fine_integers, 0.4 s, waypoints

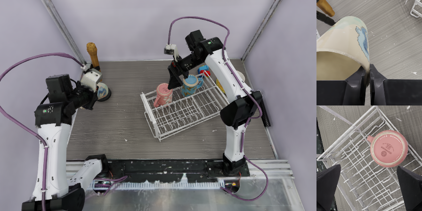R 359 -35 258, -1 77 -64, 91 -25 -32, 89. L 259 298 283, 75 -23 -62, -45 -87 -23, 6. Camera -113 16 856, 49 2 -87, -1 -100 -2
35866,-3523,25762,-19512,-12781,-5864,8920,25949,29818,28328,-27076,8151,-13673,573

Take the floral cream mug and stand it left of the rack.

38184,-3890,19663,-18606,-17504,-6330,8920,25408,34518,25285,-29412,4393,-9752,0
